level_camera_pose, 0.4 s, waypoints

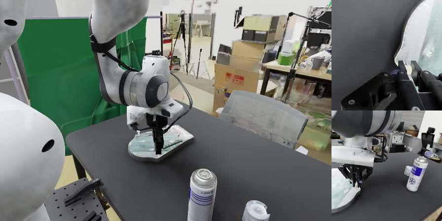R -29 460 603, 0 100 0, -16 1 99, 15. Camera 506, 0 44 90, 100 0 0
R493615401500600500484501599015

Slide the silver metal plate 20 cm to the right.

R492615401500600500483500599034
